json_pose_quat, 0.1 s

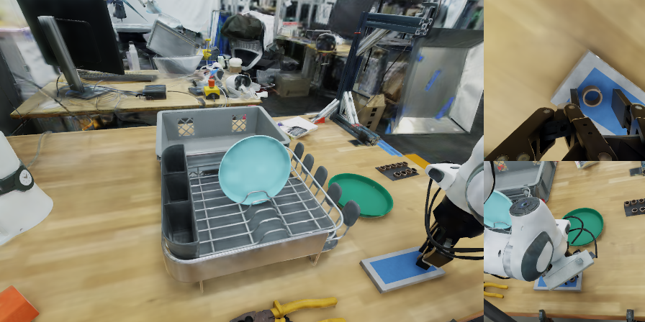R 324 62 32, 0 0 -100, -62 79 0, 39. Camera 125 539 480, 79 -20 -58, -21 -98 5
{"arm": {"position": [0.324, 0.062, 0.032], "rotation": [0.001, 0.328, -0.945, 0.000], "gripper": 0.039}}

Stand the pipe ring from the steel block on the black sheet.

{"arm": {"position": [0.323, 0.059, 0.032], "rotation": [-0.001, 0.329, -0.944, 0.002]}}
